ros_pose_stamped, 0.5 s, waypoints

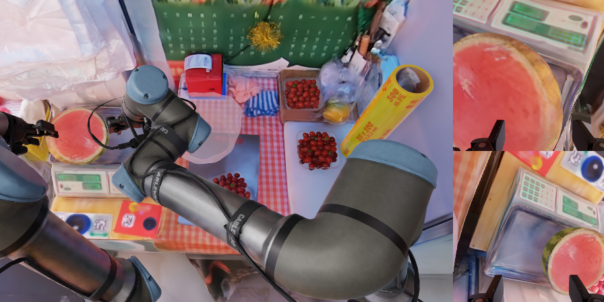R 524 251 205, 19 37 -91, -43 86 26, 68. L 559 559 74, 28 -21 -94, -24 93 -28, 68. Camera 76 -8 979, 44 -1 -90, 0 -100 1
right_pose: {position: {x: 0.5245, y: 0.2513, z: 0.2045}, orientation: {x: -0.203, y: 0.956, z: 0.166, w: 0.132}}
right_gripper: {position: 0.0675}
left_pose: {position: {x: 0.5589, y: 0.5588, z: 0.0735}, orientation: {x: -0.137, y: 0.975, z: -0.128, w: 0.123}}
left_gripper: {position: 0.0682}

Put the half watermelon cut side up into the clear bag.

right_pose: {position: {x: 0.6081, y: 0.4035, z: 0.0866}, orientation: {x: -0.252, y: 0.943, z: 0.164, w: 0.142}}
right_gripper: {position: 0.0680}
left_pose: {position: {x: 0.5588, y: 0.5586, z: 0.0735}, orientation: {x: -0.137, y: 0.975, z: -0.128, w: 0.123}}
left_gripper: {position: 0.0680}
